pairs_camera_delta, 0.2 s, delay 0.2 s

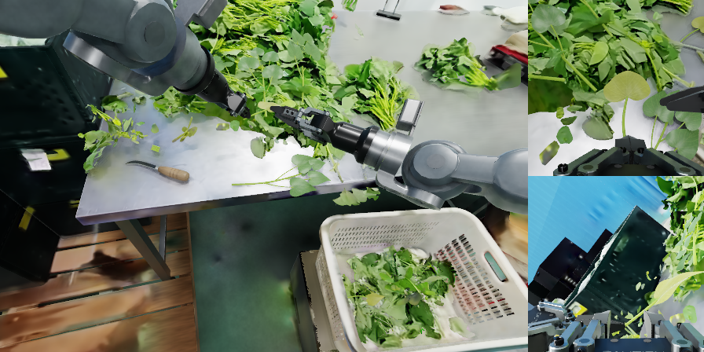R 28 -126 511, -84 -40 38, 34 16 93, 35. L -32 -123 521, 37 13 92, 75 55 -37, 1. Camera 556, 7 -62 -78

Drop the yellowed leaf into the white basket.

R: position x=-13 y=+1 z=+17 rotation rx=-12.0 ry=-8.9 rz=+5.6 grip=+1 | L: position x=+0 y=+0 z=+0 grip=-1
